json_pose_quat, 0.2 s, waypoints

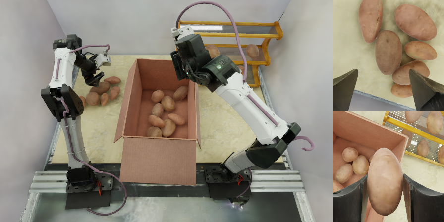R 344 -129 342, 83 5 -55, 20 -96 22, 50. L 504 311 111, 17 -37 -91, -95 -30 -6, 83. Camera -122 -17 859, 48 -4 -88, -6 -100 1
{"right": {"position": [0.344, -0.129, 0.342], "rotation": [0.047, 0.869, 0.142, 0.472], "gripper": 0.050}, "left": {"position": [0.504, 0.311, 0.111], "rotation": [0.098, 0.783, -0.585, 0.185], "gripper": 0.083}}

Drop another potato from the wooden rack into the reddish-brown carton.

{"right": {"position": [0.343, -0.135, 0.346], "rotation": [0.056, 0.867, 0.127, 0.478], "gripper": 0.007}, "left": {"position": [0.497, 0.307, 0.107], "rotation": [0.121, 0.781, -0.584, 0.184]}}
